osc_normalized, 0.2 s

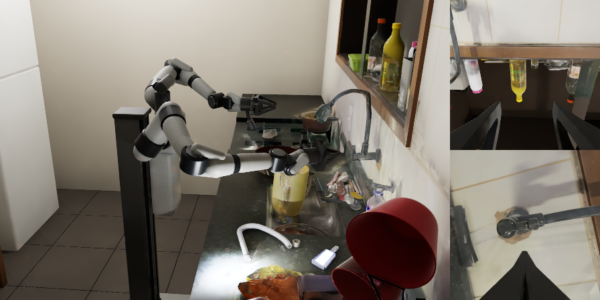R 687 -152 240, 90 44 -3, 13 -21 97, 0. L 460 150 329, 100 -7 0, 7 100 1, 49. Base. Camera 427 -1650 785, -9 94 -34, 100 9 0

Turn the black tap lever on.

[0.011, -0.023, 0.018, 0.002, -0.018, -0.020, 1.00, 0.000, 0.000, 0.000, 0.000, 0.000, 0.000, -0.12, 0.000, 0.000, 0.000]
